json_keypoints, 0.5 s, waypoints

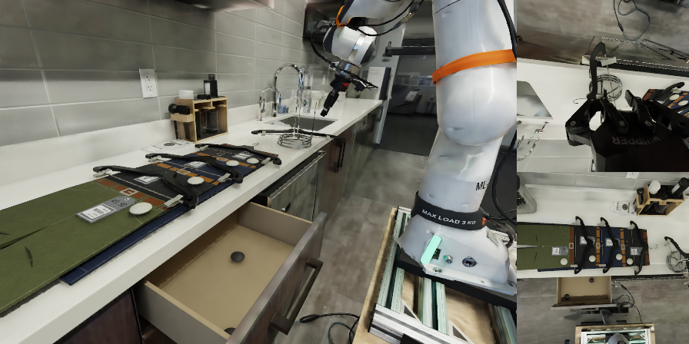R 457 -457 360, 34 7 -94, -16 99 1, 46. Camera 80 649 523, 50 -78 -37, -83 -55 3
{"arm": {"points": [415.6, -465.1, 472.9, 461.9, -489.5, 360.0, 451.2, -424.3, 360.8]}}

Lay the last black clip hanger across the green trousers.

{"arm": {"points": [431.2, -507.6, 473.2, 478.9, -532.6, 361.1, 468.0, -468.0, 361.2]}}
